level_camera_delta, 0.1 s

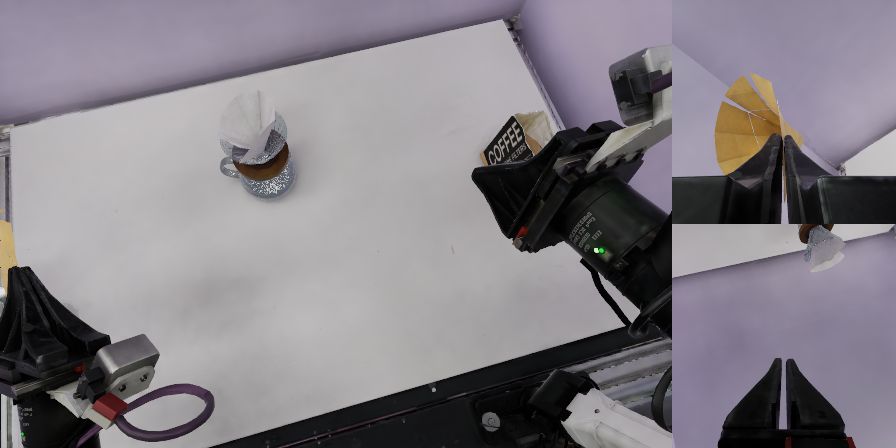R 142 361 174, -44 35 83, -89 -28 -35, 3. L -290 394 81, -10 -36 93, 54 76 36, 1. Camera 781, 0 95 32, 100 0 0

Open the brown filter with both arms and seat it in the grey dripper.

R499515502497499494499 L472520490496493482499
